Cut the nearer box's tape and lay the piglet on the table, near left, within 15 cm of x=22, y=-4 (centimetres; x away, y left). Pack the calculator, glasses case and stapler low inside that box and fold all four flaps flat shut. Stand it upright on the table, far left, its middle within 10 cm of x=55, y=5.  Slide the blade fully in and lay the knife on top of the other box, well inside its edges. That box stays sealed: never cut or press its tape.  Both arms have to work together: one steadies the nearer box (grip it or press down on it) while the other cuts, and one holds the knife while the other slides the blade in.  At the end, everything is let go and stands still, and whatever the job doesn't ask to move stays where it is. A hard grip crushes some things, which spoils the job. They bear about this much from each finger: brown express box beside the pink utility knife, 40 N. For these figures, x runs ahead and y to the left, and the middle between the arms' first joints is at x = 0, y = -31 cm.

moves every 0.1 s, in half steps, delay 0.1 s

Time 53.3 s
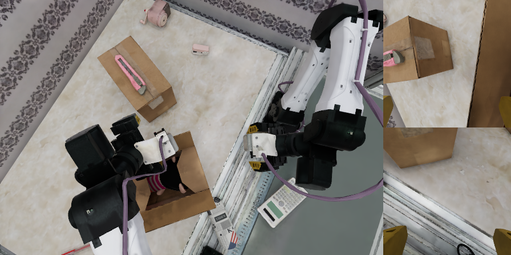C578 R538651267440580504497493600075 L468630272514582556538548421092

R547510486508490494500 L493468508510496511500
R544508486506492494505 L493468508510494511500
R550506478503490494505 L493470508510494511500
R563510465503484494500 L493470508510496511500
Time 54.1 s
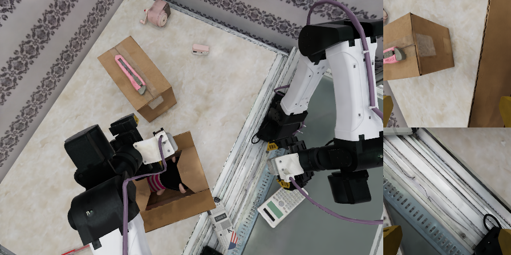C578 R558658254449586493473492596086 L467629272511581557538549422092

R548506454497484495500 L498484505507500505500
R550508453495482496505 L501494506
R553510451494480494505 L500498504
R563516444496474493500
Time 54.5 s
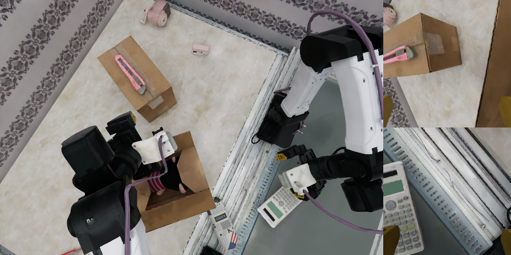C578 R566661248453587487464494593089 L466626273508580560537554424092

R549510451497480495500
R547512452497478495500
R545514456495476496500
R544518459498474496500 L502504499
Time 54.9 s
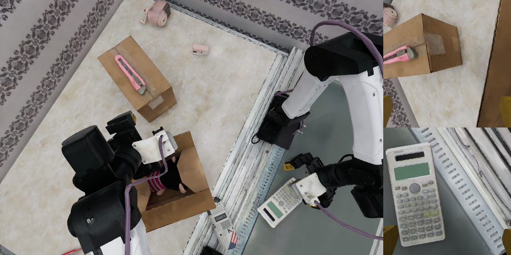C578 R575665240459589480452498588091 L466626273508579560537554424092

R538518464498478496500
R531516472501480497500
R522512482502484499500
R515514490504486503500
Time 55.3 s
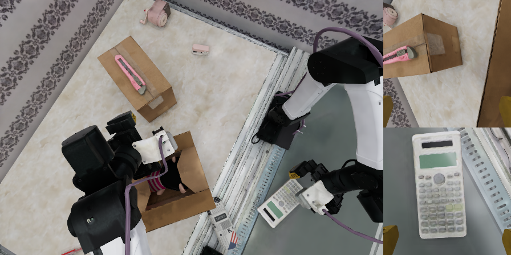C578 R581668235465590474444503583091 L466626273508579560537554424092

R510518497505488504500
R507522501507488505500
R506524506510490506500
R504526507510490506500
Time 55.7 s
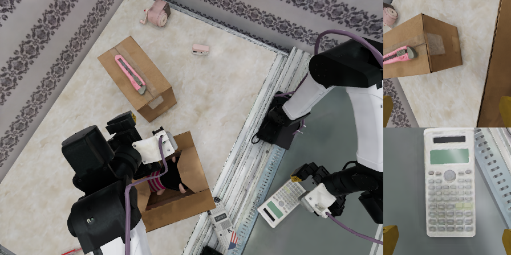C578 R583669233468590472441504580091 L466626273508579560537554424092

R504526507510490506500
R500520509508492507500
R498514510508492507500
R497510511508494507500
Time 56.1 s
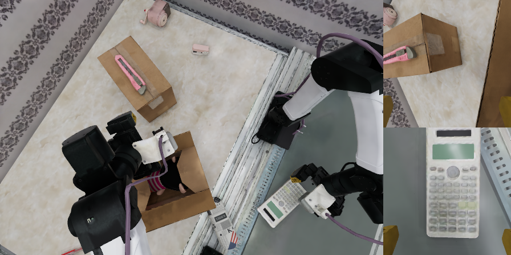C578 R584672232468591472438503579091 L466626273508579560537554424092

R495510512508496507500
R495510512508496507500
R495510512508496507500
R495508512507496505500
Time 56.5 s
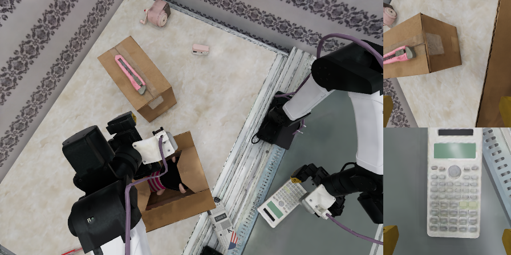C578 R585672232468591472438503578091 L466626273508580560537554424092

R493504508505498504500
R494502506
R496500505
R495500503
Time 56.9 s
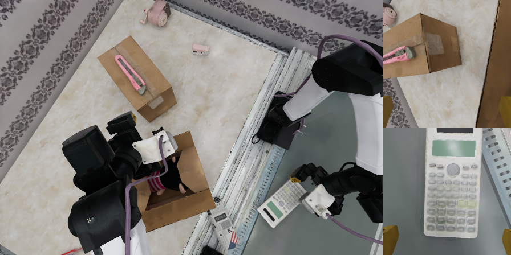C578 R585673233468591473436500577091 L466626273508580560537554424092

R495500503
R495500503
R495500503
R495500503
R496500502
R496500502
R496500502
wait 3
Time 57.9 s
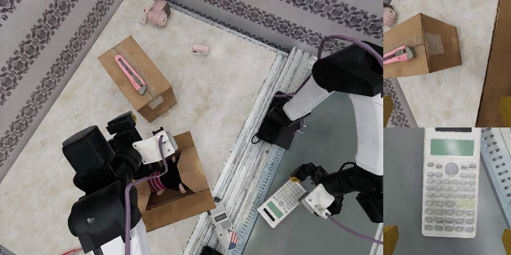C578 R584673233467591474436499577091 L466626273508580560537554424092

L509502491493488490500
L519506481485476481500
L527510470478466471500
L529512460472460465500
L528510454470456464500
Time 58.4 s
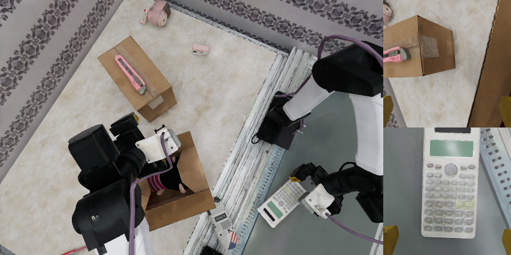C578 R584673233467591474436499577091 L469627272511581557547547425092

L527506452468452465500
L529504453468452465500
L529504453466452466500
L527506452466452466500
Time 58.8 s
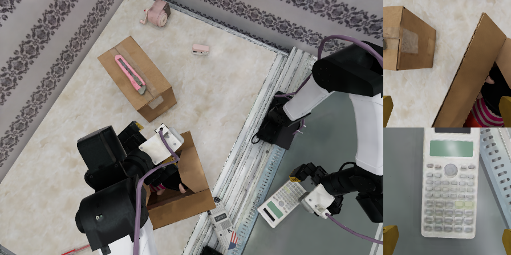C578 R584673233467591474436499577091 L474629267515586550567528432092

L528508454465452464500
L529512453465452464500
L533510455464452462500
L535510459466454461500
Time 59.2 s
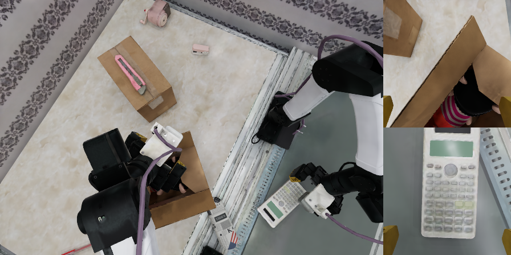C578 R584673233467591474436499577091 L478630262519589542583508445092

L538510460467454459500
L537512462468456460500
L538516464465456460500
L539520463465458460500
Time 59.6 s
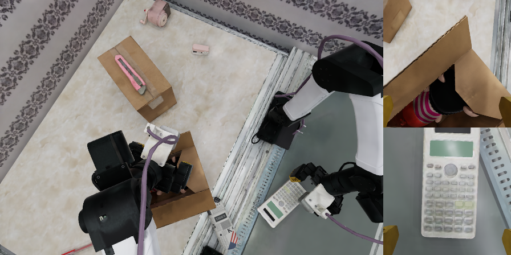C578 R584673233467591474436499577091 L482631259525589537592489463092

L538524462464458458500
L538528462462460459500
L537522462465460460500
L534520466465460460500
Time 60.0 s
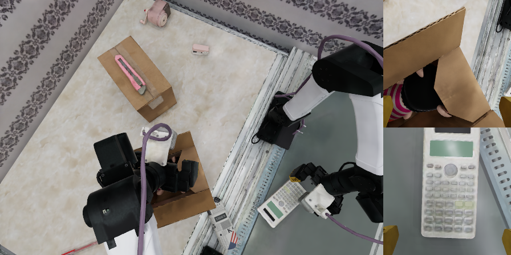C578 R584673233467591474436499577091 L486634256533589532594472481092

L534520466465460460500
L531522468466460461500
L528524467466460461500
L521524471472466468500
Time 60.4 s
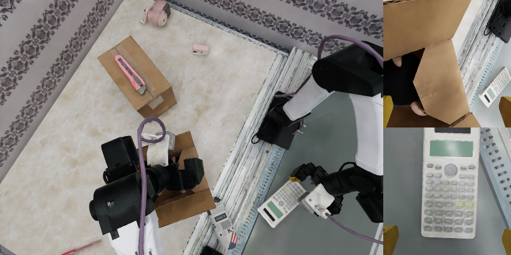C578 R584673233467591474436499577091 L491638254543586528589455501092

L513522477476470472500
L502512487486480482500
L494504494494488492500
L496510502498492496500
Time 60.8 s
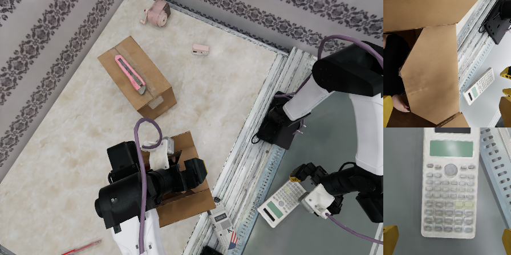C578 R584673233467591474436499577091 L494643250551583524581445518092

L500524504499492498500
L507536501496494497500
L513540500495496496500
L512528498494496497500
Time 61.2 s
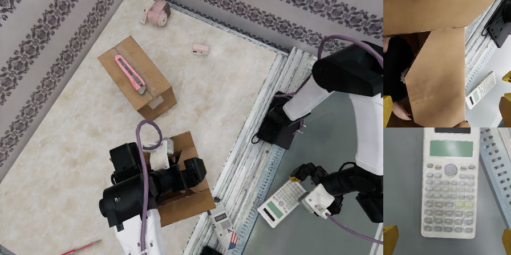C578 R584673233467591474436499577091 L494647251551583525581444520092

L513516495494498497500
L509504495496496497500
L505500493496496497500
L512500498494496497500
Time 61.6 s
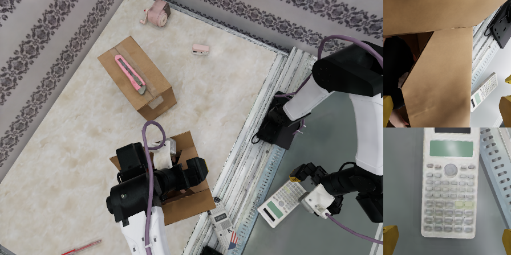C578 R584673233467591474436499577091 L495650251551583525580444521092

L521500505494496497500
L532502506494496497500
L537502505494496497500
L530502498494496497500
